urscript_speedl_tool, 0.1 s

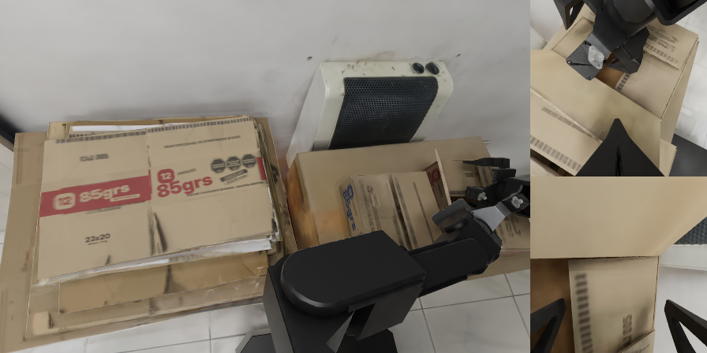R 585 645 283, -26 79 56, -2 -58 81, 98. L 484 570 160, 58 71 40, 56 1 -83, 0. Camera 733, 10 92 39, 99 -11 0

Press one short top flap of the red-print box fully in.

speedl(in_tool([0.004, 0.007, 0.003, 0.00, 0.00, 0.00]), a=5) # right
rq_move(1) # right
speedl(in_tool([0.000, 0.000, 0.000, 0.00, 0.00, 0.00]), a=5) # left
rq_move(255) # left
